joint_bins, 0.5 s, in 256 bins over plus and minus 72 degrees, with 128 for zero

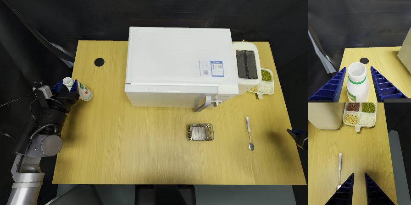R joints -78 -110 115 -106 -77 8 -61, 352 -507 151, 58 -1 -82, -2 -100 0, 25. L joints -10 47 -3 -81 71 5 114, 559 434 185, 98 -4 -21, -4 -100 1, 56. Camera 296 70 750, 28 0 -96, 0 -100 0

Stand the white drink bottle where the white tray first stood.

128 128 128 128 128 128 128 63 128 127 129 128 130 129 132 106
